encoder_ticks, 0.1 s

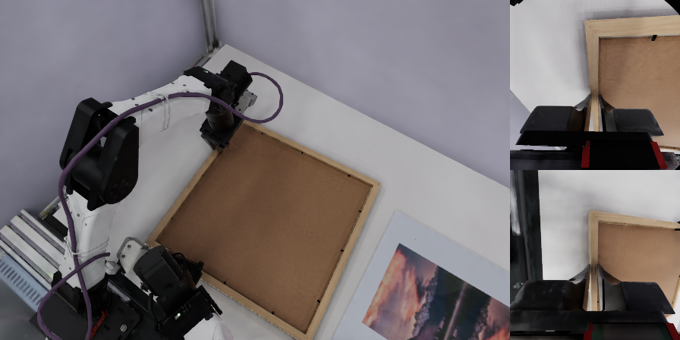R joints 74 123 85 -10 4 -27, 162 202 31, 22 62 -75, 94 6 33, 16. L joints 0 129 104 -53 -5 -2, 448 320 26, 19 9 -98, 5 -100 -9, 16. Camera 137 -6 756, 37 26 -89, 57 -82 0
2894,3450,3014,1932,2092,1741,16,2042,3512,3228,1440,1986,2021,16

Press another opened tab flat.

2868,3476,3026,1883,2061,1751,17,2040,3541,3215,1430,1995,2023,0
